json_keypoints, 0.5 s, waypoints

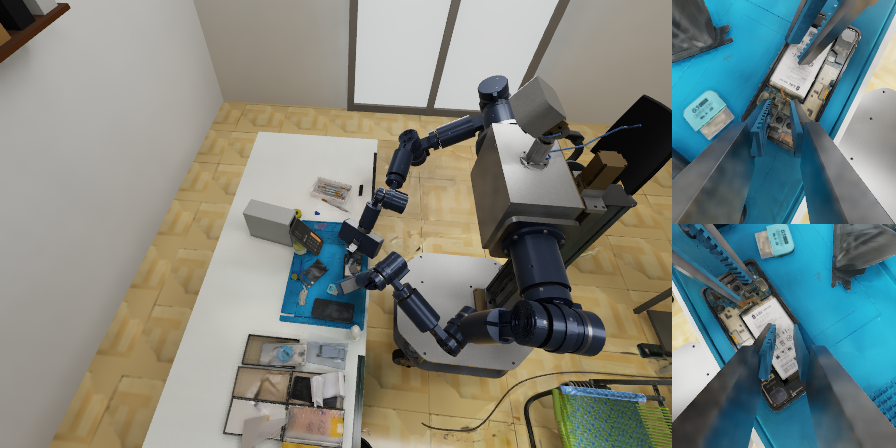R 454 34 24, 27 43 -86, 85 -53 0, 17. L 441 102 24, 25 -43 -87, -86 -51 0, 17. Camera 420 710 1197, 7 -59 -80, -99 -12 -1
{"right": {"points": [422.0, -17.0, 127.9, 438.7, 43.9, 24.3, 470.1, 24.4, 24.4]}, "left": {"points": [410.6, 153.9, 127.8, 425.0, 92.7, 23.9, 457.1, 111.5, 23.9]}}

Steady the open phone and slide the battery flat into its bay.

{"right": {"points": [421.2, -23.0, 156.1, 438.0, 37.5, 52.2, 469.0, 17.9, 52.3]}, "left": {"points": [410.6, 153.9, 132.4, 424.6, 92.7, 28.5, 456.7, 111.5, 28.4]}}
